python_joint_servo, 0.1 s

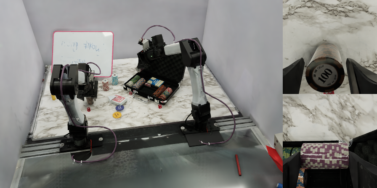R joints 18 114 83 -4 -25 -17, 493 -80 120, 58 64 -51, 74 -68 -1, 66. L joints -8 79 37 -11 1 1, 303 259 38, 58 -10 -81, -17 -99 0, 61. Camera -797 143 928, 77 -13 -63, -17 -99 0
right.servo_j([0.321, 1.993, 1.450, -0.072, -0.441, -0.299])
right.gripper.move(0.066)
left.servo_j([-0.148, 1.372, 0.646, -0.200, 0.021, 0.013])
left.gripper.move(0.061)

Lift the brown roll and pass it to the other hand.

right.servo_j([0.316, 2.008, 1.461, -0.079, -0.444, -0.301])
right.gripper.move(0.026)
left.gripper.move(0.021)
